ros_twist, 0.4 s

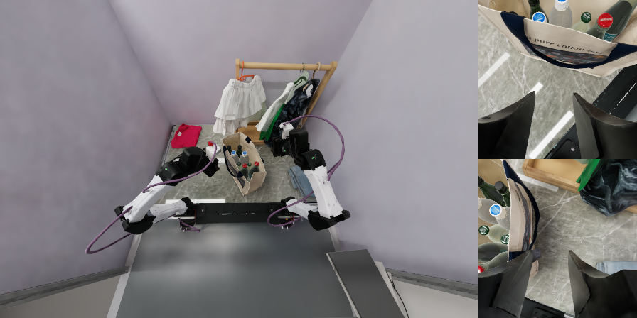R 264 -210 337, 77 27 -57, 33 -94 0, 49. L 178 119 306, 57 -59 -57, -72 -69 0, 50. Camera -171 11 957, 51 -2 -86, -1 -100 2

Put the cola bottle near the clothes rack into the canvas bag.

finished: true
